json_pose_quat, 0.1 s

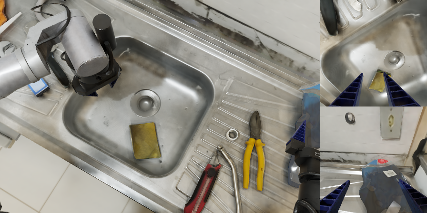R 533 -217 225, 95 15 -28, 15 -99 -4, 103. L 379 331 155, 3 4 -100, 88 -48 1, 44. Camera 185 45 1029, 25 14 -96, 49 -87 0
{"right": {"position": [0.533, -0.217, 0.225], "rotation": [0.060, -0.798, -0.048, -0.597], "gripper": 0.103}, "left": {"position": [0.379, 0.331, 0.155], "rotation": [0.009, -0.859, -0.512, -0.022], "gripper": 0.044}}

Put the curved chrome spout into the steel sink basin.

{"left": {"position": [0.379, 0.258, 0.162], "rotation": [-0.001, -0.870, -0.493, -0.023], "gripper": 0.039}}
